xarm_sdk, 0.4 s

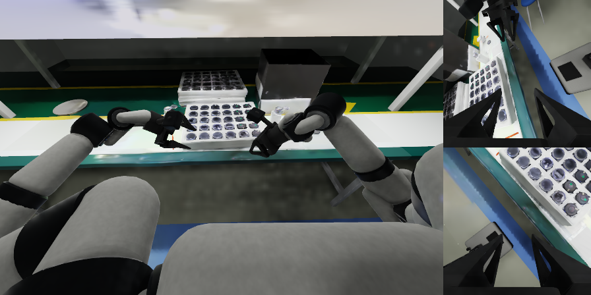R 445 -62 175, 34 43 -84, 79 -62 0, 52. L 435 162 228, 12 -77 -63, -85 25 -46, 61. Base. Camera 64 61 568, 69 0 -72, -1 -100 0
right.set_servo_cartesian([445.2, -62.0, 175.2, 179.7, -33.3, 51.9])
right.set_gripper_position(492)
left.set_servo_cartesian([434.5, 161.6, 228.4, -143.6, -38.4, -130.9])
left.set_gripper_position(574)
base.move(0.0, 0.0, 0.0)

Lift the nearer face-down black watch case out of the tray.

right.set_servo_cartesian([445.0, -61.9, 175.2, 179.7, -33.3, 51.9])
right.set_gripper_position(489)
left.set_servo_cartesian([434.6, 161.7, 228.5, -143.7, -38.4, -130.9])
left.set_gripper_position(568)
base.move(19.9, 2.3, -0.2)
